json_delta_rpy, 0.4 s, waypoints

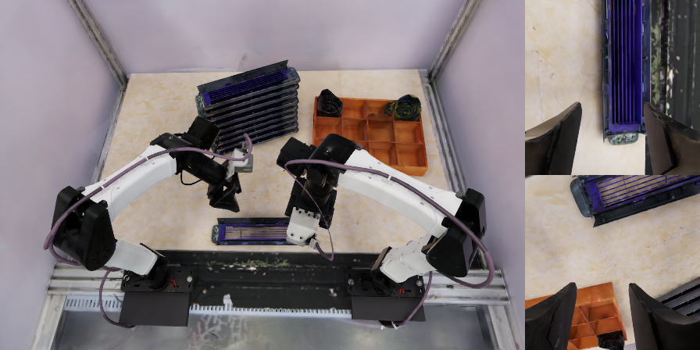R 154 -105 184, -9 13 -99, 28 95 10, 50. L 187 82 140, -18 -73 -66, -96 -1 27, 60. Camera -184 -40 956, 48 6 -88, 3 -100 -6

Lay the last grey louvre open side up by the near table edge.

{"right": {"position": {"x": 0.2, "y": -0.1, "z": 0.2}, "rotation": {"roll": 0.0, "pitch": -0.1, "yaw": 0.0}}, "left": {"position": {"x": 2.2, "y": -1.2, "z": -0.1}, "rotation": {"roll": -0.4, "pitch": -0.4, "yaw": 0.1}}}
